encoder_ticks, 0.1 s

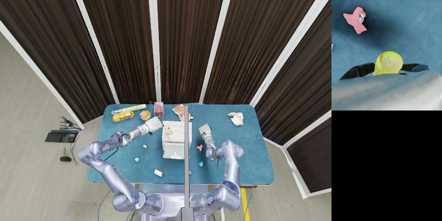R joints 69 -87 -4 -76 -15 52 -67, 517 -256 81, 6 -20 -98, 94 34 -1, 41, tips -3 92 117, -15 126 139, -22 85 85, -38 77 76, -54 79 68. L joints -70 -42 -9 -104 82 24 -2, 445 125 298, 4 -3 -100, 60 -80 5, 62, tips -5 84 126, 7 134 143, 19 82 84, 31 76 70, 49 80 63. Camera -117 45 1411, 54 1 -84, 0 -100 -1
2828,1053,2000,1185,1874,2645,1287,41,-3,92,117,-15,126,139,-22,85,85,-38,77,76,-54,79,68,1248,1570,1951,870,2977,2316,2020,62,-5,84,126,7,134,143,19,82,84,31,76,70,49,80,63

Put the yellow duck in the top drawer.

2878,1122,2009,1000,1970,2783,1204,0,-3,92,117,-15,127,139,-22,85,85,-38,77,76,-54,79,68,1248,1570,1951,870,2977,2316,2020,68,-5,85,125,7,134,143,19,82,84,31,76,70,49,80,63
